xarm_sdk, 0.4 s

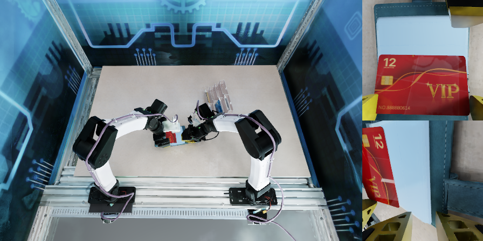R 263 -12 19, -10 68 -73, 11 -72 -69, 22. L 283 80 35, 9 -35 -93, -99 -16 -3, 84. Camera -159 -6 953, 50 1 -87, 1 -100 -1
right.set_servo_cartesian([263.4, -12.3, 19.5, -136.7, 0.1, 8.6])
right.set_gripper_position(199)
left.set_servo_cartesian([283.0, 80.5, 35.2, -177.9, -21.1, -81.3])
left.set_gripper_position(766)

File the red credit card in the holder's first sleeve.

right.set_servo_cartesian([263.5, -12.2, 19.5, -136.6, 0.0, 8.6])
right.set_gripper_position(200)
left.set_servo_cartesian([288.2, 85.6, 44.5, -179.4, -24.7, -79.3])
left.set_gripper_position(668)
